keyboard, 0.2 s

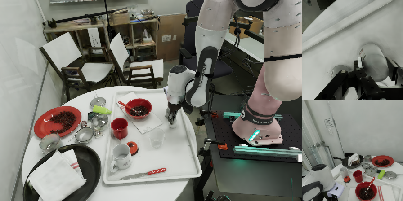R 124 727 644, 1 100 1, -41 1 -91, 38. Camera 778, 0 67 75, 100 0 0

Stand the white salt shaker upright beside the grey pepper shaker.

> r1 x37
